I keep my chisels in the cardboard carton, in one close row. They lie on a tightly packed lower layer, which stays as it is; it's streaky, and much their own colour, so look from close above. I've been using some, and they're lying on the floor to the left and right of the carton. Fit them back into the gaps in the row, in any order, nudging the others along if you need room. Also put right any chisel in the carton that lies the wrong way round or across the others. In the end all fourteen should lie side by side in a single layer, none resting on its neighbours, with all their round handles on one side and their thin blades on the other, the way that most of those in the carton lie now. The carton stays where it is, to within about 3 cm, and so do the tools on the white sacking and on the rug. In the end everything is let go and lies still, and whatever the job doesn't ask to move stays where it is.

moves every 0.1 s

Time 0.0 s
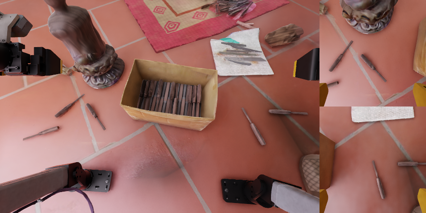C564 R589565304503586551600500494093 L417569313504588547600499494093

R486504501497500500491
R471508501494501500491
R467509501493502500495
R468512499490505501488
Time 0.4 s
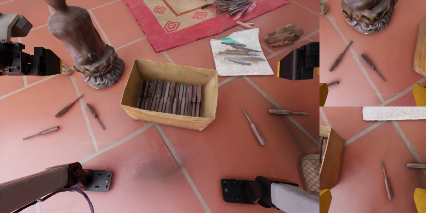C564 R578566306499588548600501500082 L417569313504588547600499494093

R470514497489508500488
R467514497488508500493
R475508496491508499500
R477505496493509499488
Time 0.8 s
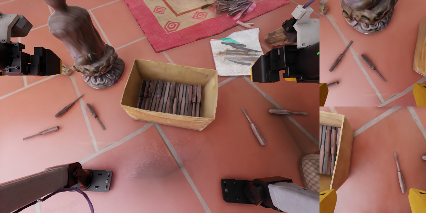C564 R566571306499593538600501499071 L417569313504588547600499494093

R474503497493509499488
R466505498493507499494
R474504498494507499500
R476505497494507499488
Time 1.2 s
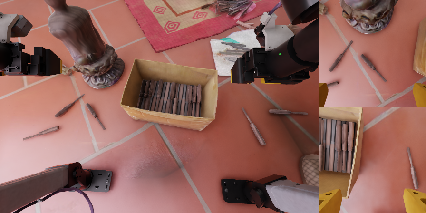C564 R555574307499595532600502498062 L417569313504588547600499494093

R474504497495508500488
R467506499495507500493
R474505498496506500500
R475506499495506500488
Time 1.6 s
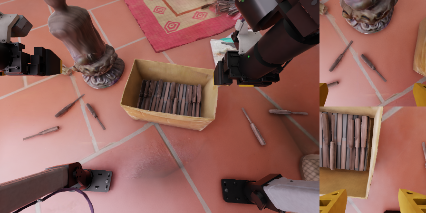C564 R543578307498596526600503494048 L417569313504588547600499494093

R473505500495506500488
R465507500493505501494
R472507498494504500500
R474512497493505500491
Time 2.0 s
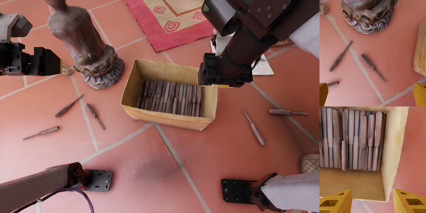C564 R533582308498598522600503492038 L417569313504588547600499494093

R473514496492505501491
R466518497491504501495
R473515496492503501500
R476519496492503500494
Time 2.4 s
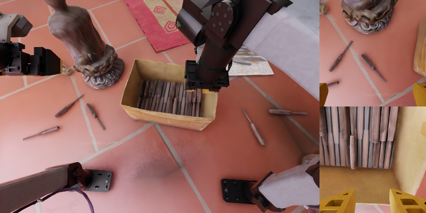C564 R524588308499599514600502491031 L417569313504588547600499494093

R477521498492504500494
R473526499492503500500
R476523500493503500500
R480521500495502500500
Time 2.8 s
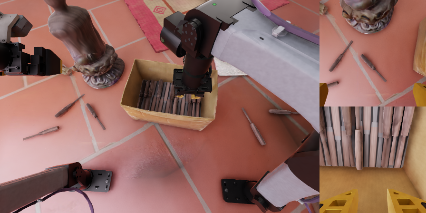C564 R517597308501600506599500489027 L417569313504588547600499494093

R484517500497502500500
R486516500497502500500
R488517499496502499500
R491517498496502499500
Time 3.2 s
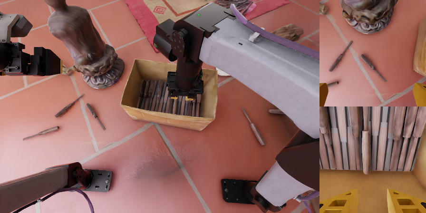C564 R513601309500600505599501488027 L417569313504588547600499494093

R493516497496502499500
R495514496497501499500
R495514495496501498500
R495515495496501498500
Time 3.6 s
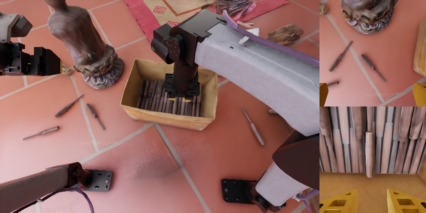C564 R512603309499600505599501488027 L417569313504588547600499494093

R495515495495501497500
R497512495496501498500
R499509495496501498500
R500506495497501498500
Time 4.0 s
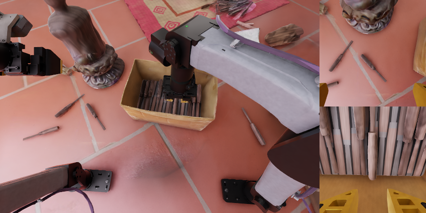C564 R510606309500600504599501488027 L417569313504588547600499494093

R501506494497501498500
R501506494497501498500
R501505494496501498500
R501504495497500498500
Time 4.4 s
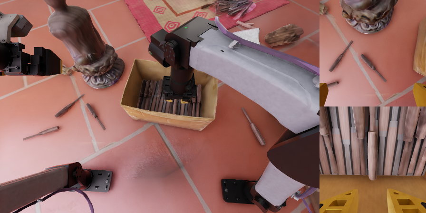C564 R510607309500600503599500487027 L417569313504588547600499494093

R501503496497500498500
R502501496
R502499496
R502498497
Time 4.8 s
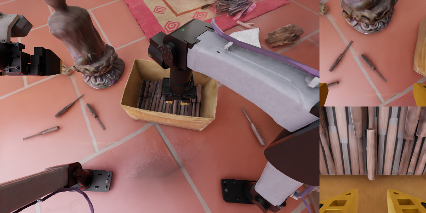C564 R510608308501600501599499487027 L417569313504588547600499494093

R501498498
R500498500
R500498501
R499498501
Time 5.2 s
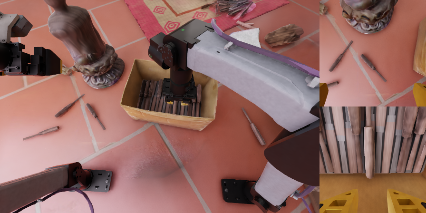C564 R511608307502600500599498487027 L417569313504588547600499494093

R499498502
R499498502
hold
hold
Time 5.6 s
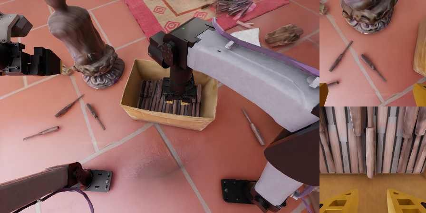C564 R510607308502600501599499487027 L417569313504588547600499494093

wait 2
R500514499
R499526498
R499527497
R497527500
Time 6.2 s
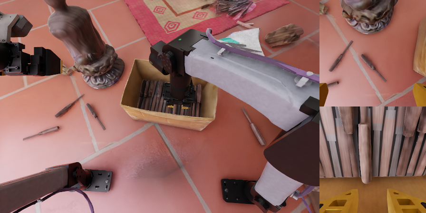C564 R511613306504600498599496487027 L417569313504588547600499494093

R494523504504500503500
R495524504503501503500
R495520504503501503500
R495517504504501503500
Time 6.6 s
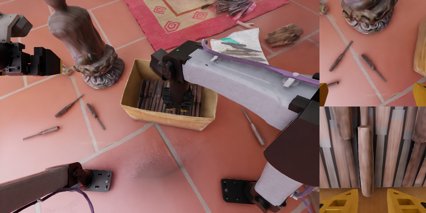C564 R511620306503600499599496487027 L417569313504588547600499494093

R496516503503500502500
R497514502502500502500
R497512503502500502500
R498513502
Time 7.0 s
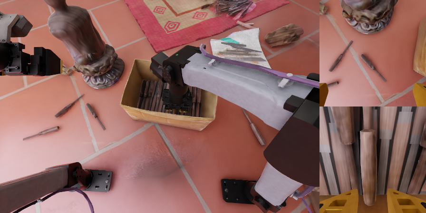C564 R510622307502600500599498487027 L417569313504588547600499494093

R499514501
R499514500
R499512500
R499510500
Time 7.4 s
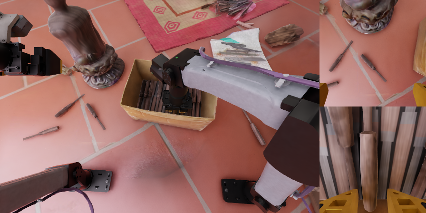C564 R510624307502600500599498487027 L417569313504588547600499494093

R499509500
R500508500
R500506500
R499503501
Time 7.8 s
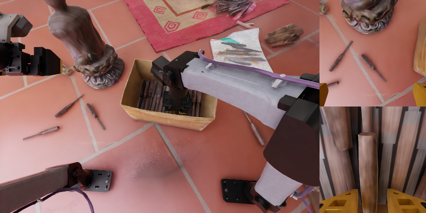C564 R510626307502600501599498487027 L417569313504588547600499494093

hold
hold
hold
R500501499500500500473
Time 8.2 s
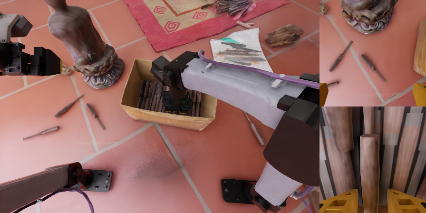C564 R510626307501600501599499487021 L417569313504588547600499494093

R501501499500500500473
R501500499500500499484
R501500499500500500484
R501500499500500500484
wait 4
R501482499
R501463499500501500490
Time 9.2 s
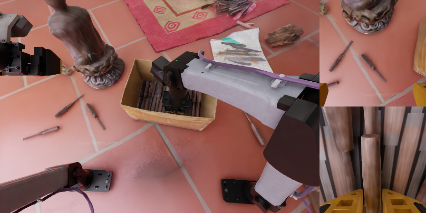C564 R510626307501600501599499487016 L417569313504588547600499494093

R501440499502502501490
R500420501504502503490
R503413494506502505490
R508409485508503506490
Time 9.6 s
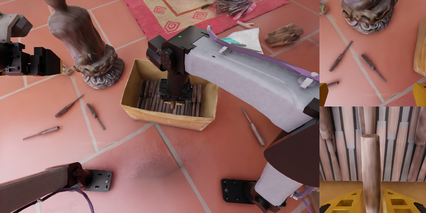C564 R507608309498600505599503485012 L417569313504588547600499494093

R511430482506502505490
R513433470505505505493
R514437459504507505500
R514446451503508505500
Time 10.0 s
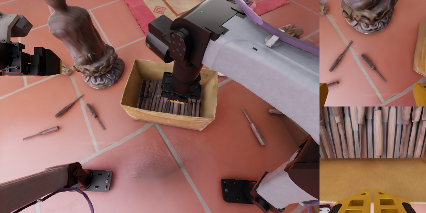C564 R509595303495600508598507482000 L417569313504588547600499494093

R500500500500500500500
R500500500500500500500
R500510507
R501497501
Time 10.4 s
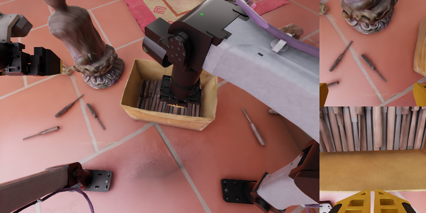C564 R508594299495600507598506481000 L417569313504588547600499494093

R502489501503499502500
R502489501503500502500
R505485515504498500514
R508482530506497498512
R508482529506496497509
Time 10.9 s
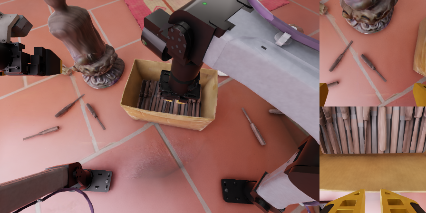C564 R506590303492599511598509482012 L417569313504588547600499494093

R514499532505496494513
R518513531503495491513
R517518536504495491507
R514514533505495493500
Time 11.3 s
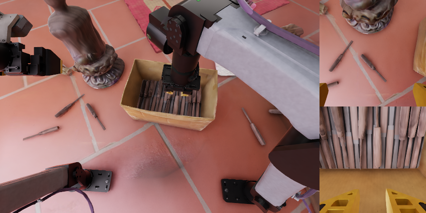C564 R510596311499599510599503484024 L417569313504588547600499494093

R509513526507495496505
R506512520507496498505
R505515516506497498500
R506511515506497499500
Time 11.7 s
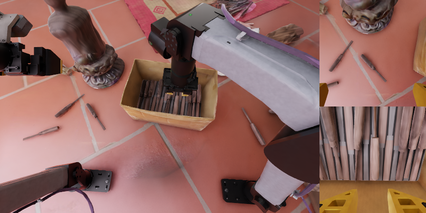C564 R511602314501599511599501487028 L417569313504588547600499494093

R505507515507498499500
R506504514506498499500
R506500513506499500500
R506499513506499500500
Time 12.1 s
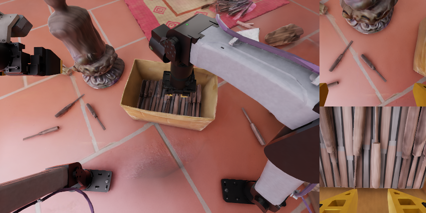C564 R510607315501599512599501487028 L417569313504588547600499494093

R507500512506499499500
R507500511506499499500
R507497511506498499500
R506494510505499499500
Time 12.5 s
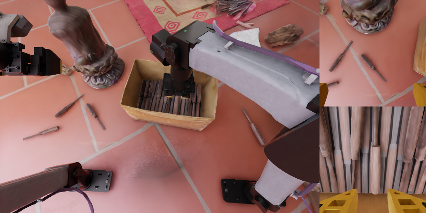C564 R511610316501599512599500488028 L417569313504588547600499494093

R506490510506499500500
R507490509505499500500
R507490509505499499500
R507490508505499499500
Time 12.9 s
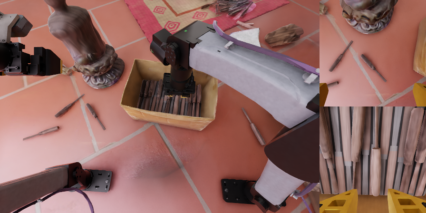C564 R511610317501599513599500488028 L417569313504588547600499494093

R506490507504499499500
R504490505504499500500
R502491503503499501500
R500491502
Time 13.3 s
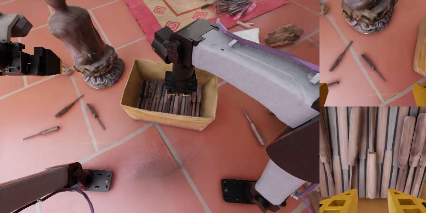C564 R513608318502599516599499489028 L417569313504588547600499494093

R499494501
R499498501
hold
hold
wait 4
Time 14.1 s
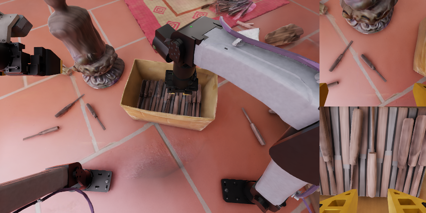C564 R513607318502599517599500489028 L417569313504588547600499494093

hold
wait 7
R498516498498501499500
R497529496497502498500
R498530495497502498500
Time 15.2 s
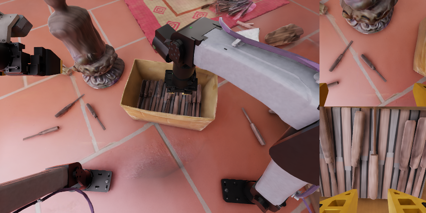C564 R512608319501598518599501489028 L417569313504588547600499494093

R499537493496502497500
R499537495497502498500
R499538495497502498500
R499536495497502498500
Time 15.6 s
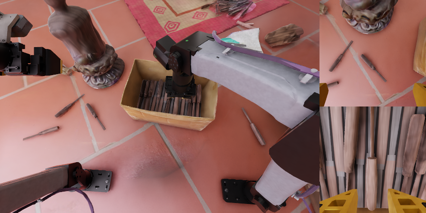C564 R513615318502599516599500489028 L417569313504588547600499494093

R498532495497501498500
R498530495497501498500
R499529494496501498500
R500530492496501497500
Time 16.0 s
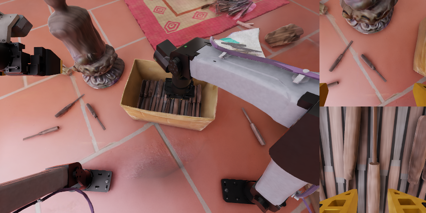C564 R512619319501598518599501488028 L417569313504588547600499494093

R501530492496501497500
R501530491495501497500
R501529492495502497500
R501526492495501497500
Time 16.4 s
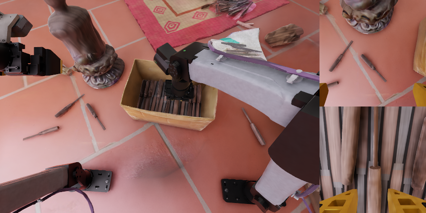C564 R512621319500598518599502488028 L417569313504588547600499494093

R501524490495501496500
R502522490495501496500
R502522490495501496500
R503522490495502496500
R503522490495502496500
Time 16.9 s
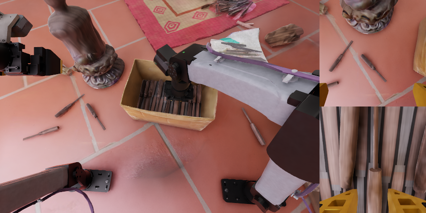C564 R512623319501599517599501488028 L417569313504588547600499494093

R503519491495501497500
R501510494497501498500
R499502497
R498500498
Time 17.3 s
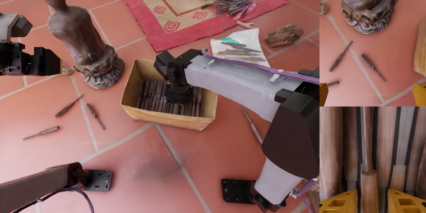C564 R513627317504599514599498486028 L417569313504588547600499494093

R498500499
hold
hold
R501500500500500500472
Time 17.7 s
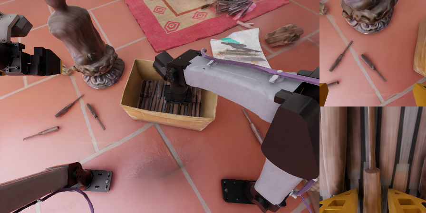C564 R512627317504599514599498487022 L417569313504588547600499494093

R501500501500500500472
R501500500500500500484
R501500500500500500484
R501500500500500500484
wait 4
R500482500
R500464500
R500441500
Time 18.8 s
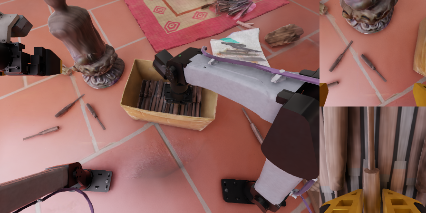C564 R512624317504599514599498487017 L417569313504588547600499494093

R500423500501501501490
R501418491502503501490
R503418482503504501490
R505429464503507500490
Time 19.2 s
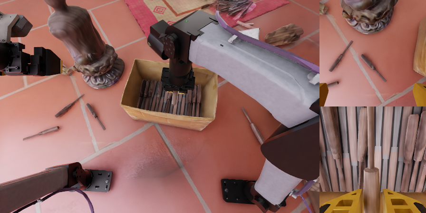C564 R509603317501599516599502485017 L417569313504588547600499494093

R505436447503509500490
R506450438502509500490
R507460441502510501490
R510472446501511501490
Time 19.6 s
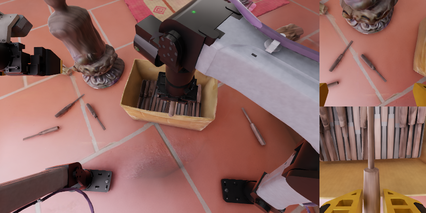C564 R507591300500599516598503480017 L417569313504588547600499494093

R511482463501510499490
R508486464501510500490
R507486462502510500490
R507486454502510501490
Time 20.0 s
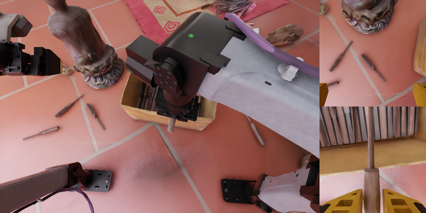C564 R506591288503599514596501473017 L417569313504588547600499494093

R507483464503508502490
R508483465503509502490
R508486464503510501490
R508489457502510500490
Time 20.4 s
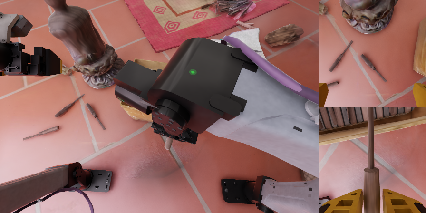C564 R505591279503599515595502468017 L417569313504588547600499494093

R508488465502508501490
R510493468502510501490
R510500468501512500490
R508506463501513500490
